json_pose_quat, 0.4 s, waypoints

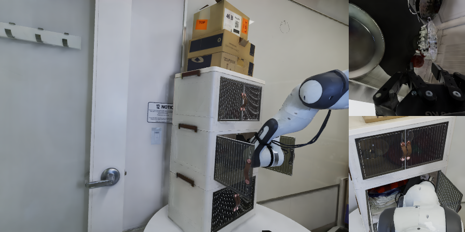R 769 -388 332, 67 -38 -64, 38 -57 73, 45. Camera 152 570 628, 82 -57 -4, -57 -82 5
{"arm": {"position": [0.769, -0.388, 0.332], "rotation": [0.329, 0.842, 0.329, 0.272], "gripper": 0.045}}

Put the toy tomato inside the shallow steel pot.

{"arm": {"position": [0.797, -0.399, 0.307], "rotation": [0.256, 0.882, 0.214, 0.334]}}
